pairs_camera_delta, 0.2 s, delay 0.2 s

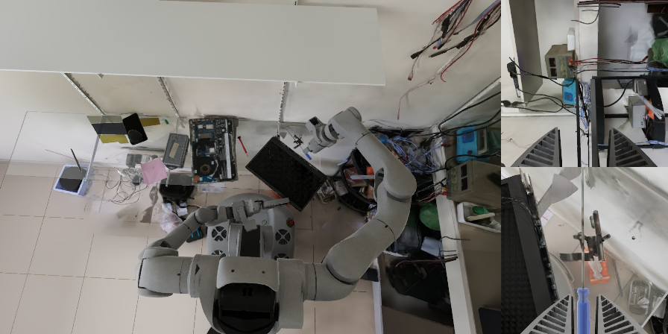R 270 -79 1329, -17 22 96, 82 -50 26, 23. L 156 158 1272, 98 -19 6, 0 32 95, 49. Camera 1269, 0 -32 -95

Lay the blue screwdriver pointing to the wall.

R: position x=+0 y=+4 z=+8 rotation rx=-0.2 ry=+0.1 rz=-0.2 grip=-1 | L: position x=+6 y=-5 z=+2 rotation rx=-0.4 ry=-0.2 rz=+0.2 grip=+1
